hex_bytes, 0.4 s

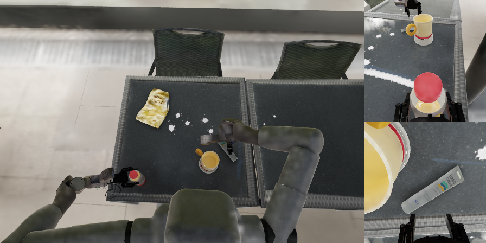R 242 1145 330, 22 98 2, 5 -3 100, 55. L -248 1091 162, 88 43 18, 20 -1 -98, 59. Camera 1231, -1 92 39, 100 2 0

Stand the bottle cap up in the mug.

7CC7BA7ED7298024803A39B58319186E47F7871BFF
